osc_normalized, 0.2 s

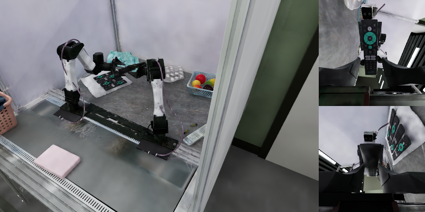R 390 112 153, 12 99 -5, -20 -3 -98, 44. L 350 141 163, 44 -90 -6, 18 2 98, 75. Camera -712 -644 902, 70 33 -64, 43 -90 0

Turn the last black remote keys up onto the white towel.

[0.000, 0.000, -0.003, 0.000, -0.004, -0.002, 1.00, -0.005, -0.003, -0.007, -0.006, 0.015, -0.003, 0.29]
